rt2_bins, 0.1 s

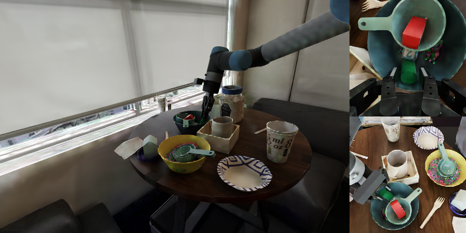R 782 11 74, 3 35 -94, 74 -64 -21, 37. Camera 307 622 393, 69 -62 -38, -69 -72 -7

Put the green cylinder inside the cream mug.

0 128 128 128 128 128 128 156
